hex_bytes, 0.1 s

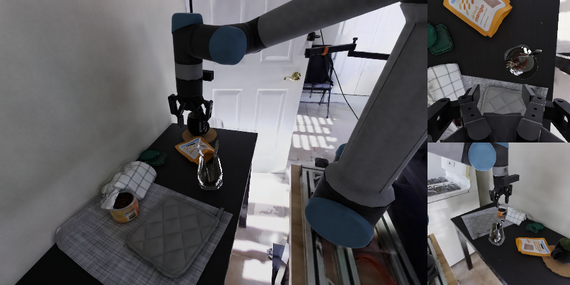R -80 313 586, -5 100 2, 94 5 -34, 60. Camera 568, -1 54 84, 100 3 0

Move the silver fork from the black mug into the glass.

done
